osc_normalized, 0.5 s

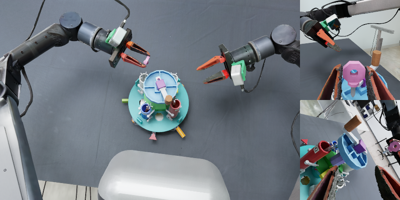R 457 -106 282, -44 86 -25, 49 47 74, 41. L 465 71 318, -35 -94 -2, -93 35 -3, 25. Camera 159 23 1027, 26 3 -96, 10 -99 0

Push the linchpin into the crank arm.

[0.000, 0.000, 0.000, 0.000, 0.000, 0.000, -0.02, -0.088, -0.089, -0.003, -0.095, 0.060, 0.037, 0.70]
